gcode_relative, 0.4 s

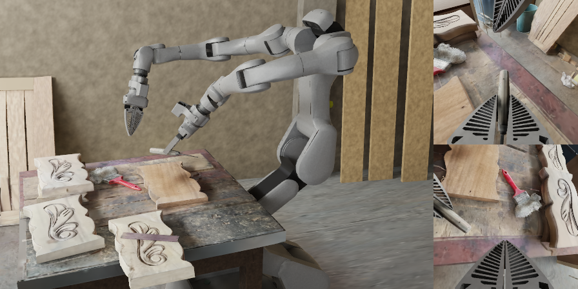R 638 -362 124, 29 34 -89, 95 0 31, 0. L 500 -277 62, 52 -38 -77, -60 -80 -1, 22. Camera 1000 1686 821, -32 -88 -34, -94 34 0

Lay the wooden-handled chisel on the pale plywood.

T2 G91 G1 X-2.8 Y-6.5 Z-16.0 A0.0 B0.0 C0.0 S0.0
